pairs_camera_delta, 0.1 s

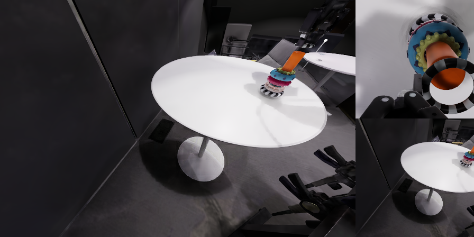R 496 -290 427, -2 69 73, -96 18 -19, 60. Camera 330, 1 -69 -73

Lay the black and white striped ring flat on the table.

position x=+3 y=+5 z=-7 rotation rx=+0.1 ry=+0.1 rz=-0.1 grip=-10
